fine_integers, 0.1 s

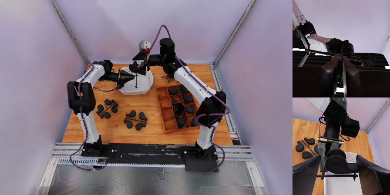R 393 86 348, 5 99 -10, 96 -2 27, 67. L 379 102 258, -8 -98 -18, 99 -10 9, 4. Camera -110 -2 853, 51 3 -86, 2 -100 -2
39324,8621,34822,-11708,-14772,-13860,6709,37919,10234,25804,14514,12227,-11092,375

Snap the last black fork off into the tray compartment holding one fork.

39232,8809,33691,-11831,-14795,-13668,6692,37926,10236,25795,14515,12237,-11093,0
